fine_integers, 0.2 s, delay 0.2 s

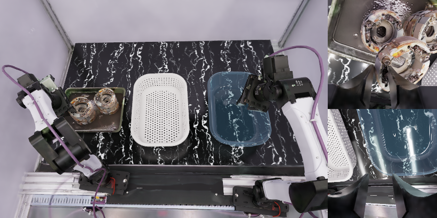R 274 -198 251, 46 21 -86, -11 -95 -30, 41. L 228 476 144, 45 2 -89, 55 -80 26, 26. Camera -161 -2 973, 47 10 -88, 13 -99 -4
27406,-19808,25124,-27857,2623,-6603,4077,22781,47573,14403,27832,9462,6671,2580

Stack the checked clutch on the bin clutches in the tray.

27589,-19760,25318,-27789,2674,-6753,4128,22871,47795,12956,27192,9521,6393,0
